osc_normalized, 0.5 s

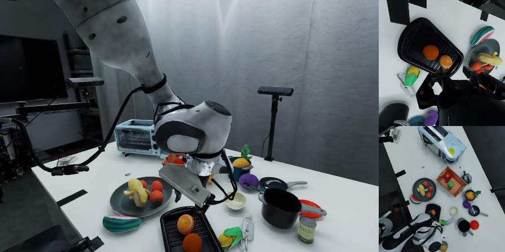R 462 -67 100, -2 33 -94, -10 94 33, 68. Camera 110 -418 499, 71 65 -27, 66 -75 -5

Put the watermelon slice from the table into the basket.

[-0.206, 0.279, 0.095, -0.088, -0.165, 0.510, -0.53]
